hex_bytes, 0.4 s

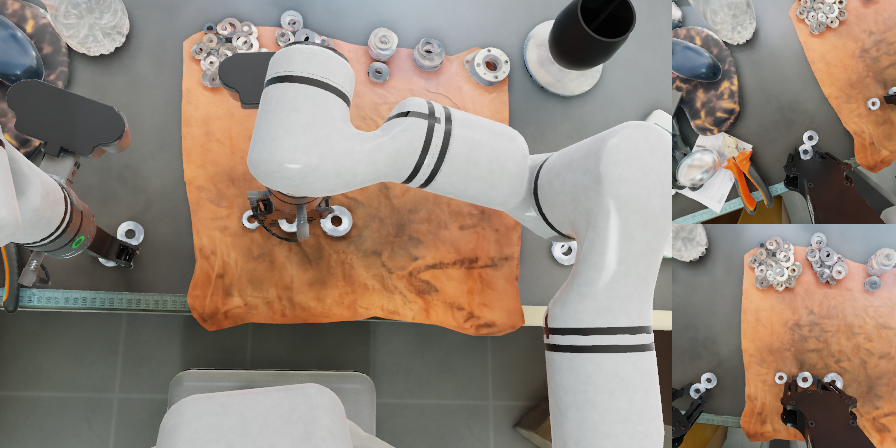R 16 678 151, 0 100 0, 99 0 10, 38. L -190 686 107, 0 100 0, 95 0 -32, 30. Camera 698, 10 97 21, 99 -10 0

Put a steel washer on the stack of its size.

7F27FF67B80080080067A7EA80E68F7FB7F57F8A0C
